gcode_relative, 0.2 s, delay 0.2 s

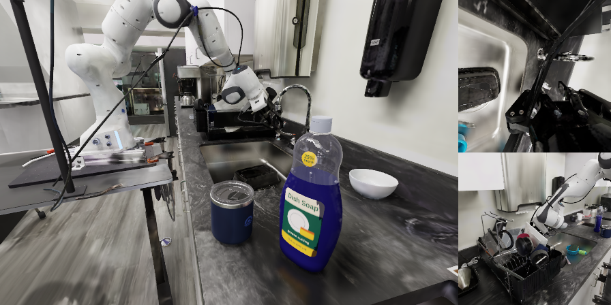R 737 -129 247, 66 2 -75, 74 10 66, 47. Camera 89 -971 464, 39 86 -33, 91 -41 0

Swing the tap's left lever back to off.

G91 G1 X11.1 Y-0.5 Z-1.4 A3.9 B-0.5 C-3.4 S47.6
